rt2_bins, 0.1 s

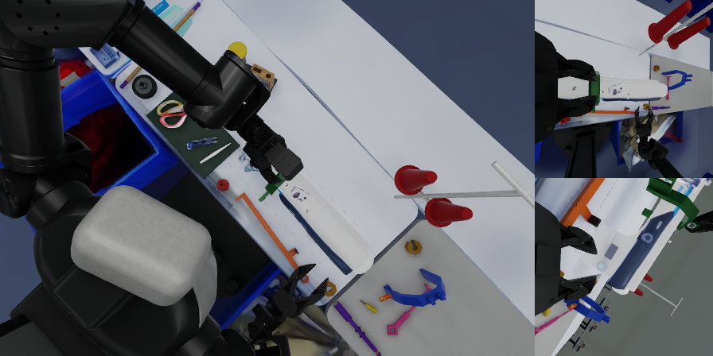R 220 -351 80, 100 -3 0, -3 -86 52, 54. L 340 -59 256, -1 -50 -86, -100 2 0, 32. Camera 263 -78 1104, 5 5 -100, 71 -70 0

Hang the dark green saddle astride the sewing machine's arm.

0 128 128 128 128 128 128 104 128 128 125 128 128 128 255
